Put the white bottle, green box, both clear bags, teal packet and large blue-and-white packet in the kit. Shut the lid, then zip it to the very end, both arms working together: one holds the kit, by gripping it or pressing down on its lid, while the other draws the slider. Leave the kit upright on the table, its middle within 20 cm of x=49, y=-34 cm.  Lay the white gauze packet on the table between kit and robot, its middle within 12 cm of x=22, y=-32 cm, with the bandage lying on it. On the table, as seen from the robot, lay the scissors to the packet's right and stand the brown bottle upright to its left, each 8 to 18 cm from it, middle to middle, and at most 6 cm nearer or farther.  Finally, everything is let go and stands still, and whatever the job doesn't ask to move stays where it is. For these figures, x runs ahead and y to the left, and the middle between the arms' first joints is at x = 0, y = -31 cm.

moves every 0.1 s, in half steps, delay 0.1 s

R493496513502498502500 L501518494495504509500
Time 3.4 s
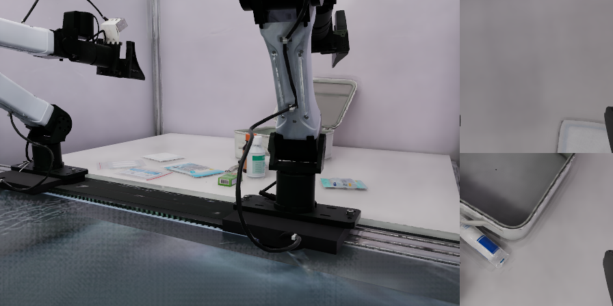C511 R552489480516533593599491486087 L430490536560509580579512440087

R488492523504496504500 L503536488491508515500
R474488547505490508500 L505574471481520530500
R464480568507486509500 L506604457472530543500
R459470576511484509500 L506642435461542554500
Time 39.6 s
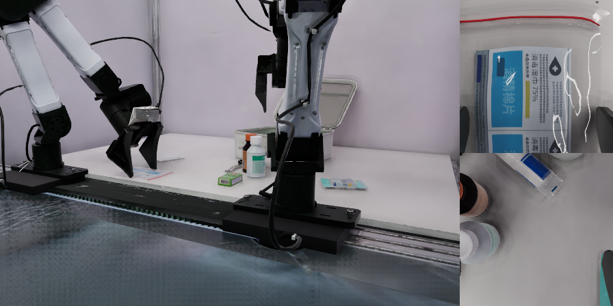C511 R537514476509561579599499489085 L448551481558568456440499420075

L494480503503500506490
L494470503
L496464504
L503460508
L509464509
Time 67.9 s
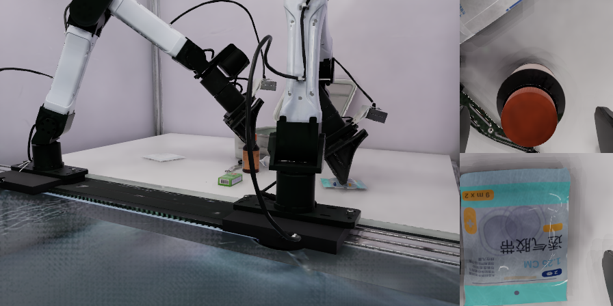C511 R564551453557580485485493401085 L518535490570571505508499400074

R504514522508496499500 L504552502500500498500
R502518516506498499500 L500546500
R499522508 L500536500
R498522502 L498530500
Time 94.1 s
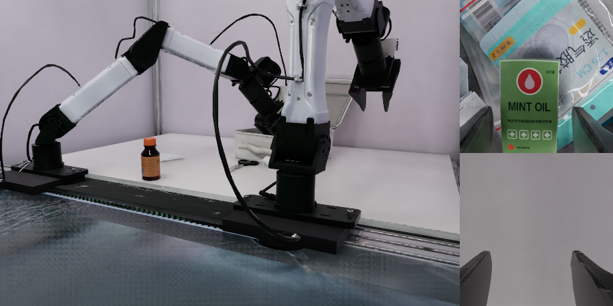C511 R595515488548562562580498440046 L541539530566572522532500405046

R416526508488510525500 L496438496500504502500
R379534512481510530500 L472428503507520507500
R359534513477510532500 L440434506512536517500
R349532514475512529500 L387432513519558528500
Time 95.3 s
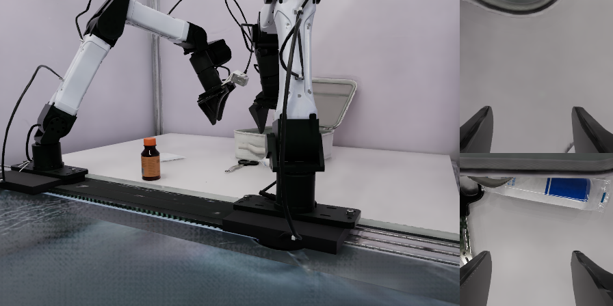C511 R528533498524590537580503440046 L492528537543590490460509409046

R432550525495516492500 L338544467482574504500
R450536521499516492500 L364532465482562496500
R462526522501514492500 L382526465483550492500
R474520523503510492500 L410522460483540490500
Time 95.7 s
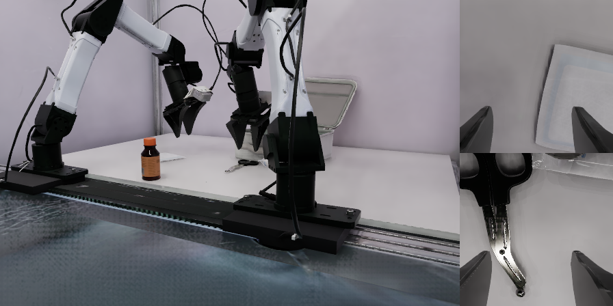C511 R515543500526592531578498438046 L466538538532590472435499424046

R482520520503508492500 L428518457485532491500
R495518511503506492500 L448514461487522491500
R501514510503506494500 L460514462489516493500
R505506512505506493500 L474510462489510495500
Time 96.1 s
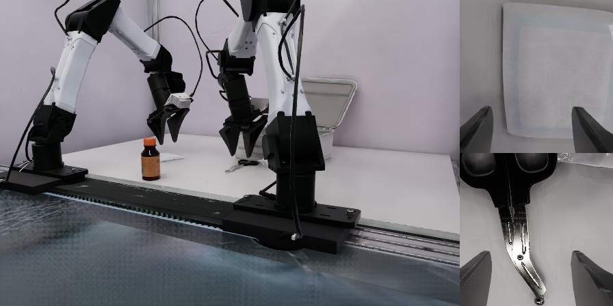C511 R511547501528592529577497436046 L455543537531588465427498432046

R507504509503504494500 L485508465489508495500
R509504505503504494500 L493500471491506495500
R508504503501504494500 L495498470491504495500
R508504503501504492500 L493498471492502497500
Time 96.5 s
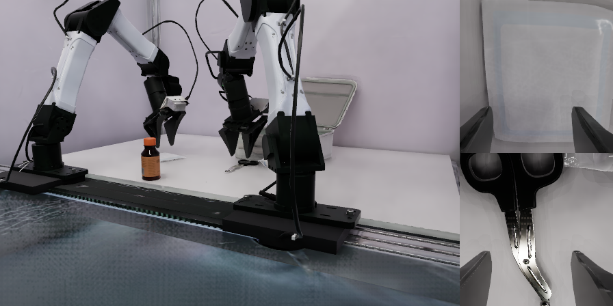C511 R511548502527591530577498436046 L453545536530588463425498434046

R508504501501504492500 L493498469492502497500
R508504501501502494500 L493496469492502499500
R504502502 L493494471492502499500
L494492474492502499500
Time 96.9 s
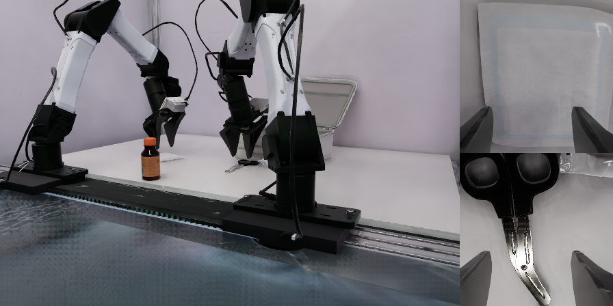C511 R512548502530590530576497435046 L453546535531587462425498434046

L496490480
L496492484
L497496490
L497500494
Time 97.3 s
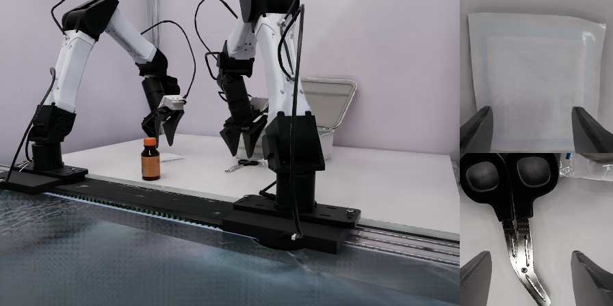C511 R512548503531590531576497435046 L453544533532586460424497435046

hold
R500502496
hold
R500502496
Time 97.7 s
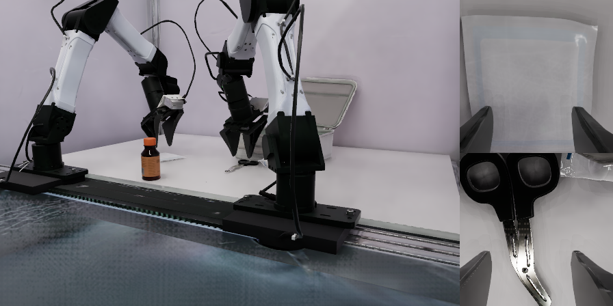C511 R512548503531590531576497435046 L452544532531586459424496435046

hold
hold
hold
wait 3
R494504503 L499512506502500500540
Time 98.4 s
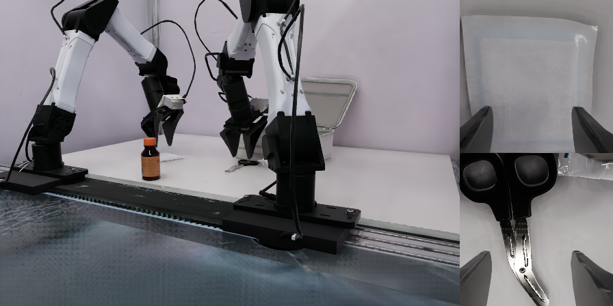C511 R512548502531590531576496435046 L452544532531586459424496435046

R489510507 L497520510504502498540
R485518507 L495528511504502500529
R481526510500498500500 L493536509
R485526511 L490540505
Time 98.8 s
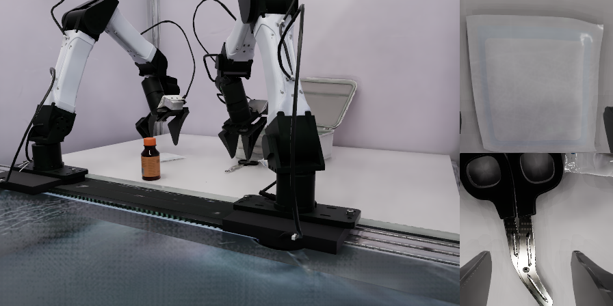C511 R511550502531590530576496435046 L453545533532586460424498436085

R491520511 L490542505
R497518510 L492540505
R499518508 L493538507
R501522506 L492538503498498502500
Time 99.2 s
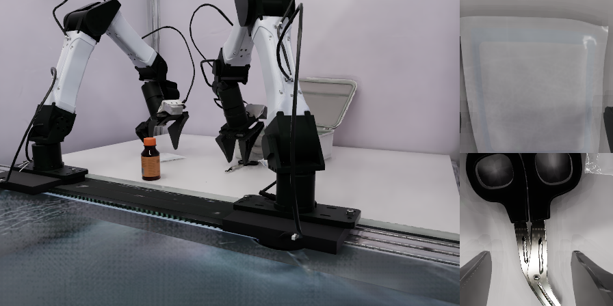C511 R509553503530590531577496436046 L452548533532586460423498436085

R502526502 L490536501
R502524500 L490532501
R502522500 L490524501
R502516502 L492518503
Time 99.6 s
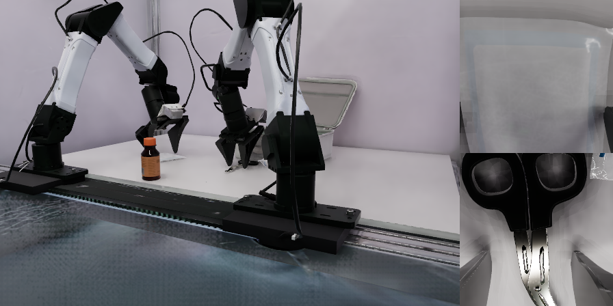C511 R509555503530590531577496436046 L452551533531586459423498436085

R502512502 L492518501
R502508502 L492518501
R502508500 L492518501
R502508500 L492516501
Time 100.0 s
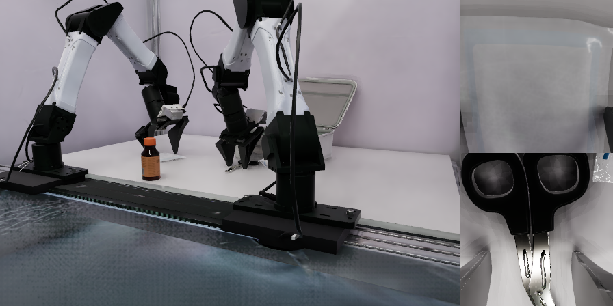C511 R509556503530590532577497436046 L452551533532586460424498435085

R502508500 L494510501
R502508500 L496506500
R502508500 L498506498
R502508498 L496506498
R502508500 L496506498
R502508500 L496506498
R502508498 L496506496
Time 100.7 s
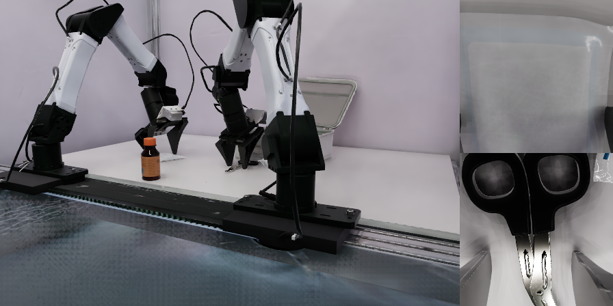C511 R509556503530590532577497436046 L452552533532585459424497435085

R502508498 L496506496
R502508498 L496506496
R502508498 L496506496
R502508498 L496506496
R502508498 L496508498
R502508498 L496512498
R502508498 L496514498
R502508498 L496516496
R502508498 L496516496
R502508498 L496516496
R502508498 L496516496
R502506498 L496516496
R502508498 L496516496
R502508498 L496516496
R502508498 L496516496
R502508498 L496516496
R502508498 L496516496
R502506498 L496516496
R502508498 L496516496
R502508498 L496516496
R502508498 L496516496
R502504498498500498460 L496510496500502504460
R502504498498500498460 L496504496500502504460
R502500496496500500467 L496504498500502504460
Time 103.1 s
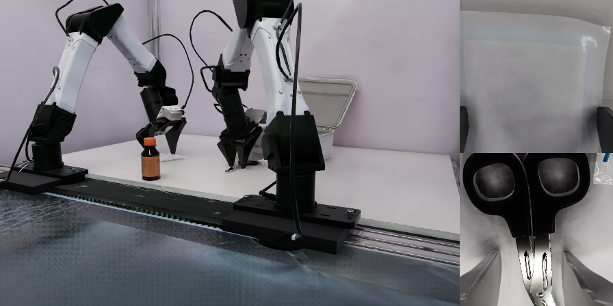C511 R509556504531590532576497436026 L451552533532585459424497435075

R500500496496500500481 L496506498500502504460
R500500496496500500481 L496500498500502504460
R500500496496500500481 L498494498500502504460
R497496494 L498484500
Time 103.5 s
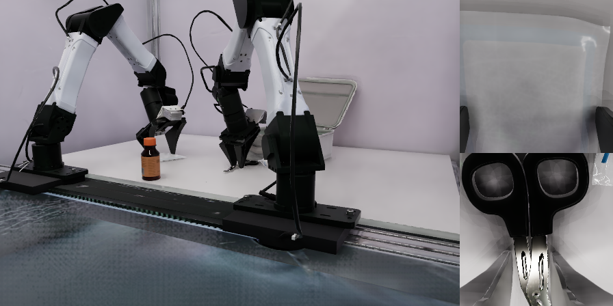C511 R509556504531590532576497435019 L451552533532585459424497435074

R495492490 L498474500
R491486485 L498468500
R486480479 L498462500
R483472473 L500462502
R479466470 L500464504
R481458472 L505464508
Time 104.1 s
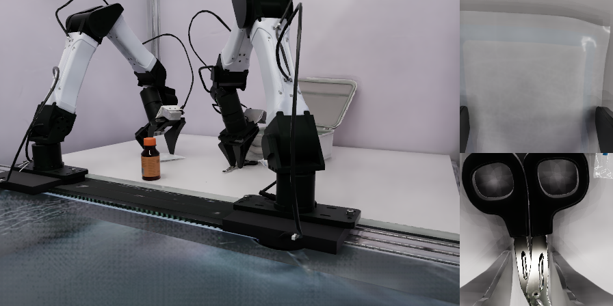C511 R508556503532589532576496435019 L450552532531585457424495435074

R483454473 L507464511506500499490
R488454477 L509466511506500499490
R492454483 L507466511506500499490
R495454486 L509468511506500497490
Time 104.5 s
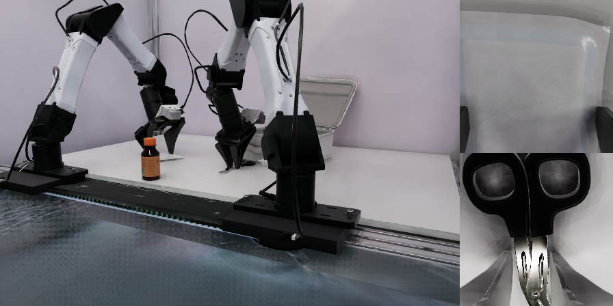C511 R507556501533590530576494435019 L450551532530585457424494435074

R495454490503498506490 L507474507
R495454490503498506490 L504480504
R495454490503498506490 L502488502
R493456495505498506490 L502496502
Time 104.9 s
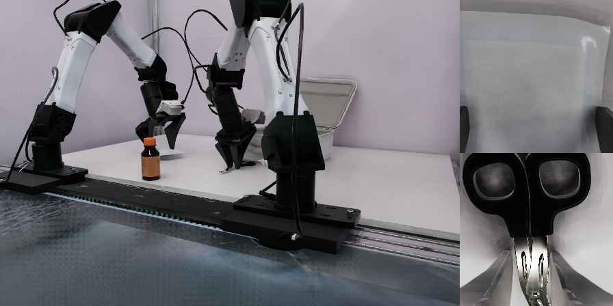C511 R507555499533590528576493435019 L451548533531586459424496435074

R492464503507498505490
R494478505506498503490
R496496502
R496506502
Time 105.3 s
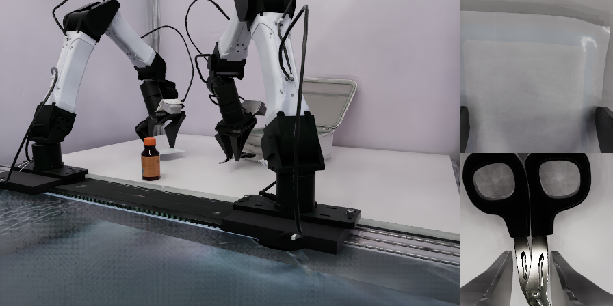C511 R507549499531590530576496435019 L451547533531586459424497435074

R498506502
R498504504
R500504504
R500504504
R500504504
R500504504
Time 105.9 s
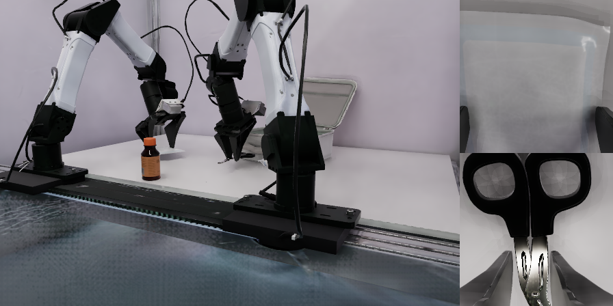C511 R506550499530590531576496435019 L451547533531586459424497435074

R500504502
R500504502
R502504500
hold
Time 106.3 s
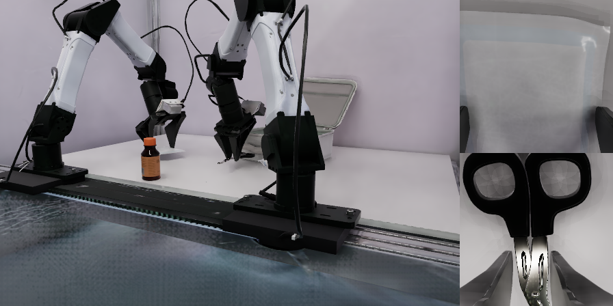C511 R506550499530590531576497435019 L451547534531586459424497435074

R502504500
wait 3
R499496490496492500490
R496488484494482501490
R496478454492458503490
R493466428491438507490
R502454393491414509490
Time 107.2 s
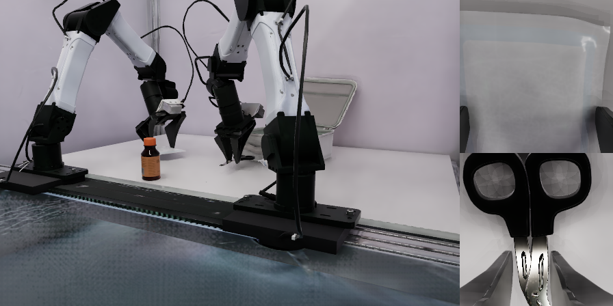C511 R507551495528591529582493443019 L451547534531586460424497435074

R507444381497400514490
R514458372503390514490
R519474366505384514490
R518492376511388511490
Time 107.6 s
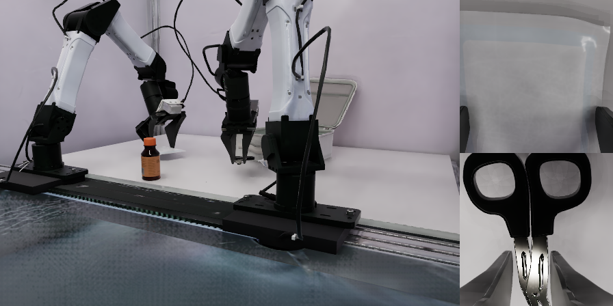C511 R510546473510594532599495485019 L451547534531586460424497435074

R517502388515394511490
R508508413519408508490
R502514432519420508490
R496518458517440508490
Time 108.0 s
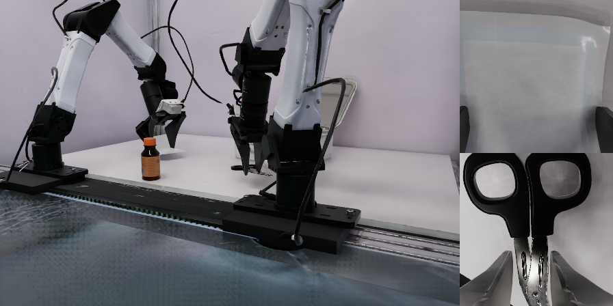C511 R515548454491593535595498531019 L451547534531586459424497435074

R496524474515458509490
R493524493513474507490
R490524505511484507490
R489518511507492507490
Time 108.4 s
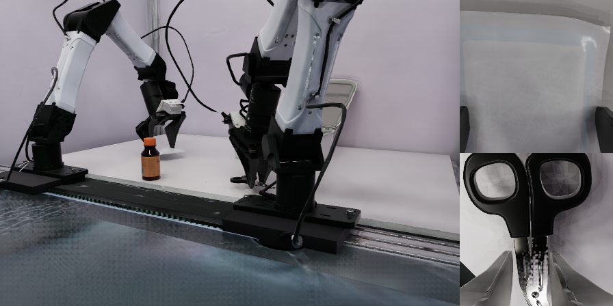C511 R517553447483592536587497550019 L451547534531586459424497435074

R487516513505494508490
R489510511503496508490
R489504509503498508490
R489498509503498508490
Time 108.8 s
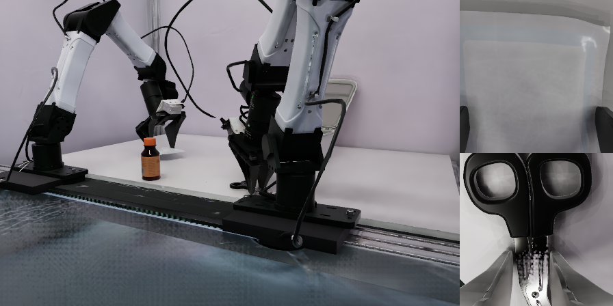C511 R517556448482591536585496552019 L451547534531586459424497435074

R491498507503500508490
R490498505503500508490
R490498505501500508490
R492498505501500506490
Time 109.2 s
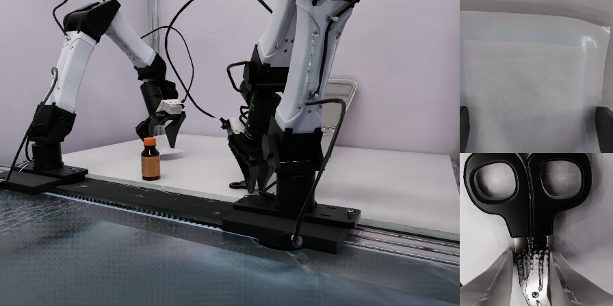C511 R516556448481591537585497552019 L451547534531586459424497435074

R494498505
R496498502
R496498502
hold
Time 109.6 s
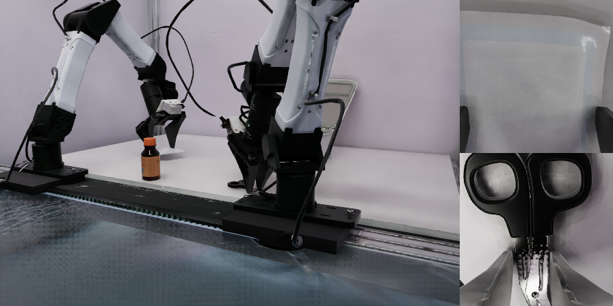C511 R515556449479590537585498552019 L451547534531586459424497435074

hold
hold
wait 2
R500498502502500500524
R500498502502500500524
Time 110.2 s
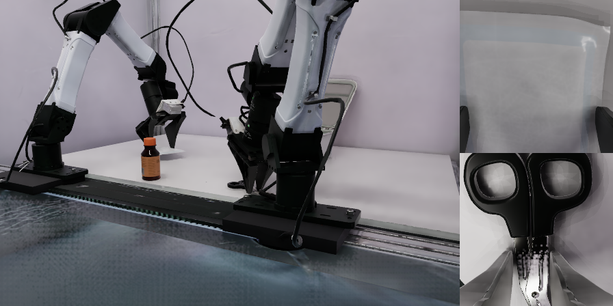C511 R515556449479591537585499552019 L451547534531586459424497435074

R500498504502500500522
hold
hold
hold
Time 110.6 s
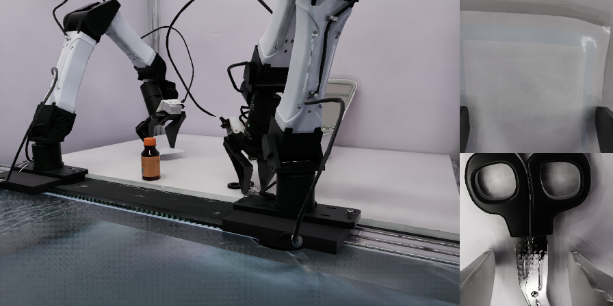C511 R515556449479590537585499552041 L451547534531586459424497435074

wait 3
R503488494496500500500
R505478485494500499500
R503456490
R500438496498498500500
R509434531510490499500 L505492493500496502490
R520440558518484500500 L511486489500494504490
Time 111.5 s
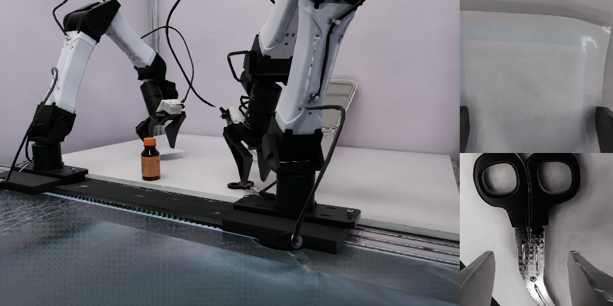C511 R515549450478589539585498552041 L451547534531586459424497435074

R547452594524478498500 L533474467503488506490
R562460621530472497500 L555462447507486507490
R571468636534466495500 L582452416513482505490
R572468642538462494500 L599442400518478504490
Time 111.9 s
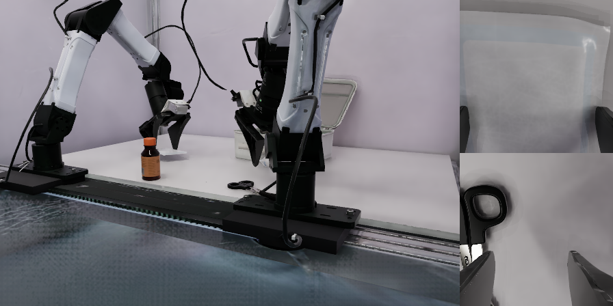C511 R523542464478585547584492554041 L456547527529586458426492433074

R562470629538462494500 L606444389520472498490
R553472613535464493500 L610450387520466494490
R539478593531468493500 L608460387515462489490
R531482577528472495500 L608464387513458485490
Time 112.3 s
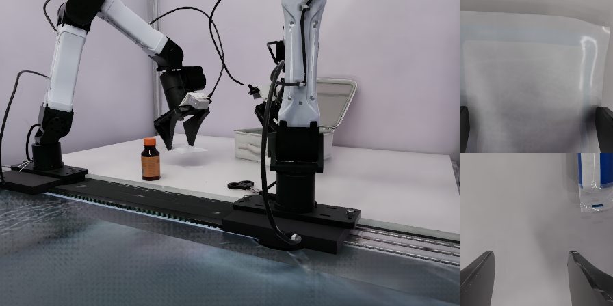C511 R535540482474579556577481561041 L471541505528589464429494430074

R524490562522478496500 L599470380508456481490
R521498550520484498500 L592474371504456478490
R507506531514486499500 L566488373500460480490
R500512518508490501500 L551498379498466480490
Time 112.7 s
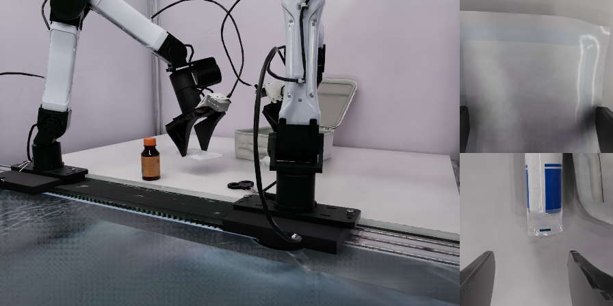C511 R540539490472574561572474565041 L482541481533589468437495422074

R495508511504492502500 L531508407498470484490
R494508505502494504500 L523512427500476484490
R494508501500494504500 L522512454502480484490
R494508499500494504500 L523514470502486482490
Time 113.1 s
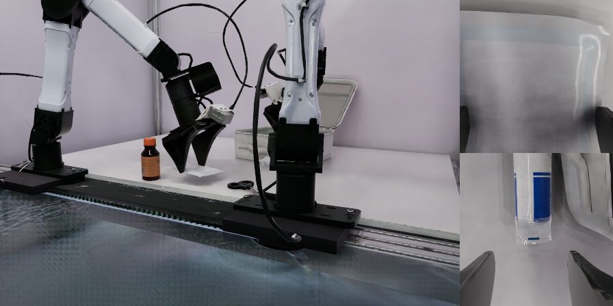C511 R540540492472573562570472565041 L482546464534589469444492418074

R494508499 L529512489504490482490
R496508498 L532514501504492482490
R496508498 L533512507504492484490
R498506498 L529516507505494487490
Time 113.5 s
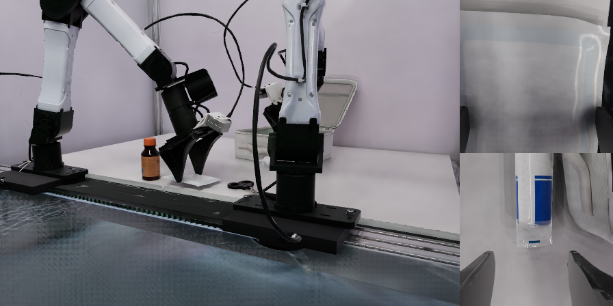C511 R540540492470573562570472566041 L481550460536588469446492416074

R498502498 L525508508505496489490
L519506508507496491490
L513506509507496493490
L511506509505496493490
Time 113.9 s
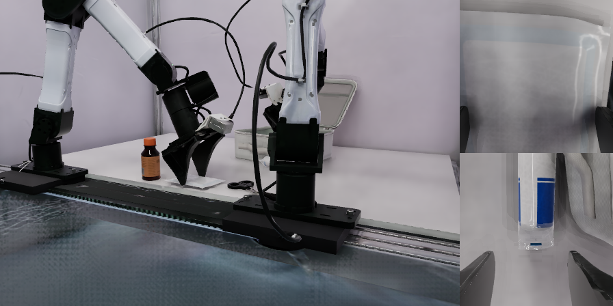C511 R539540492469572562569473567041 L483551460539587469447493416074

L511506509505496493490
L511504509506496495490
L507504509506496497490
L505504508506498497490
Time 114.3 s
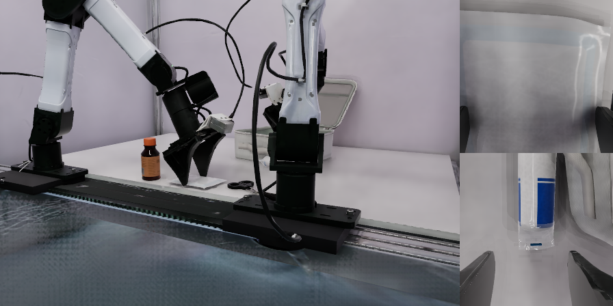C511 R539540492468572562569473567041 L484551460541586469447495415074

L502504504
L500504502
L498502502
L496502502
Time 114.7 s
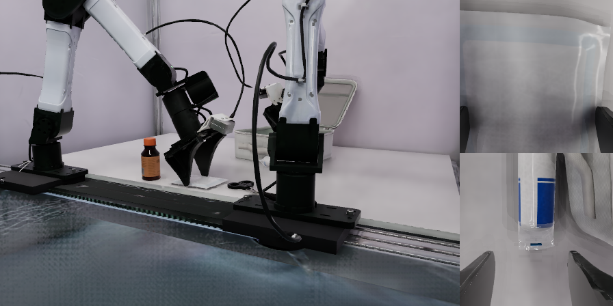C511 R539540492468572562569473567041 L485552461542586471448497415074

L496502502
hold
hold
L496502502
L496502500
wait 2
R501506508 L496502500500500502514
R502508516502502498500 L496502500500500502513
R502514526 L496502500500500502512
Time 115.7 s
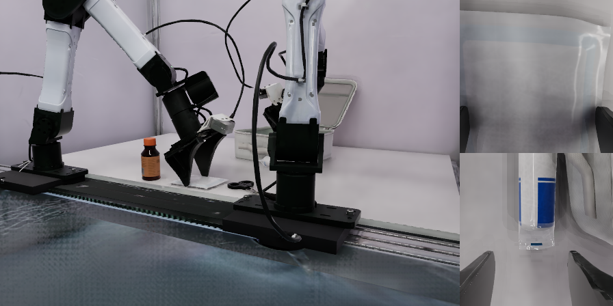C511 R539541492468572561569473567041 L485552461542586472448498415079

R503516536 L498500498
R506516540 L492490497498500504500
R506514544506502497500 L486480497499500508500
R506510540508502497500 L489456495499500506500
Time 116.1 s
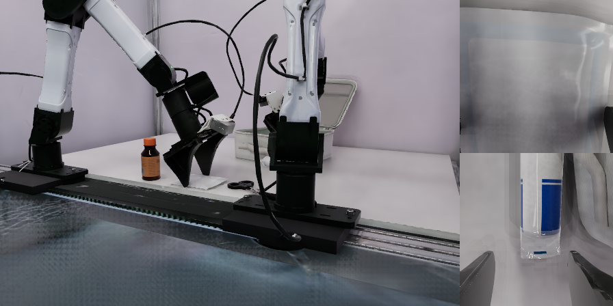C511 R540546493468574559569476568041 L485552462542586473448498414085

R506508538510502497500 L497432494496500502500
R505508534512502497500 L518420522485480493500
R503514528510502497500 L545408550476460480500
R502520518506502497500 L569400596463436467500
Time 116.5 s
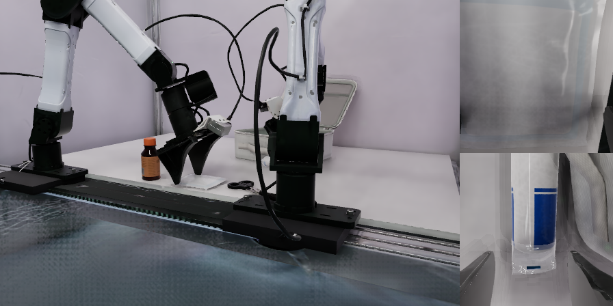C511 R540549496468573561569474567041 L481550463535590473452493413085

R499526508 L583398633452416460500
R499518506 L593398652447412453500
R499508508 L601394657447414445500
R499500512 L607392659450422438500
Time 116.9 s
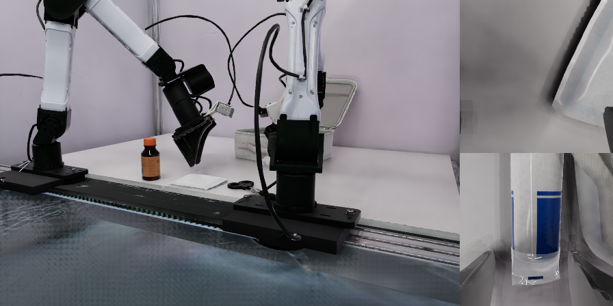C511 R540553496468573561569474567041 L484545486552583479493480402085

R499500510 L606396663452428436500
R499500508 L598404667456436436500
R498502504 L591404672460442436500
L583398679465450433500
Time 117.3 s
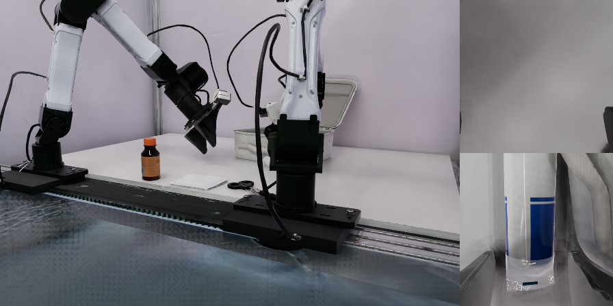C511 R540553497469572562569472566041 L491540513572569490528458414085

L576390684469454431500
L564386687475460428500
L552386688479464428500
L540384689487470427500
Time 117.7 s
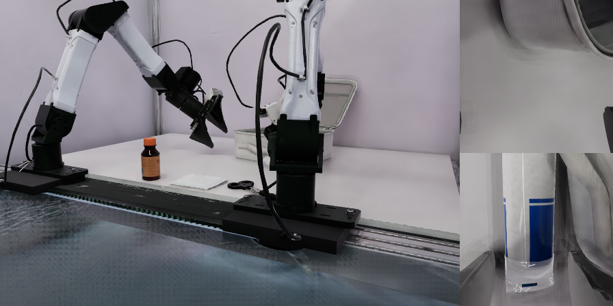C511 R540553497470572562570472566041 L495537542585552504542436435085

L532382690491474427500
L523384681499480428500
L514384671506484431500
L507388642514490438500
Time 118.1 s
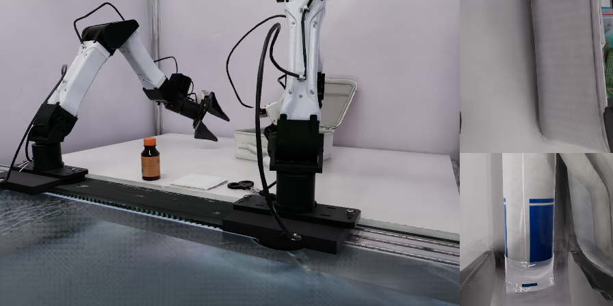C511 R540553497470572562570472566041 L495535571593531519536420452085

L503390620519496446500
L503392594522500454500
L501396578524502460500
L498402560525502465500
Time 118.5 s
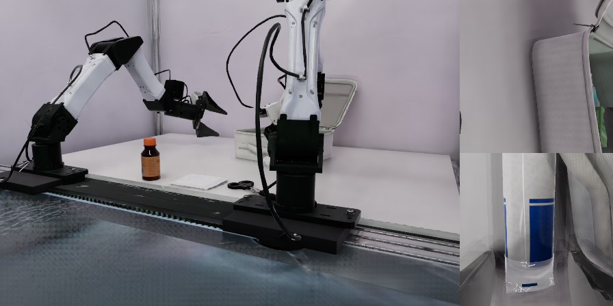C511 R540553497470572562570472566041 L493532589595515527526414456085

L497410551523502470500
L498416540524504474500
L499418534524504478500
L500422522524506482500
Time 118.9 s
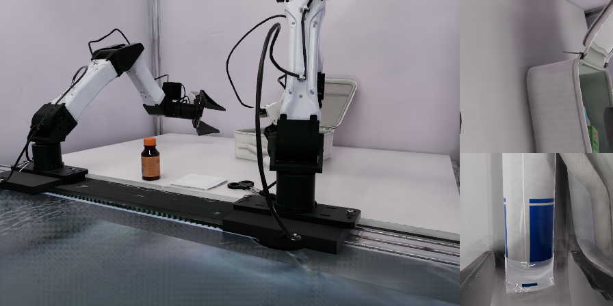C511 R540553497470572562570472566041 L492530596595507530520412456085

L499424514523506484500
L501424512523506486500
L501426512523506486500
L501428512523506486500
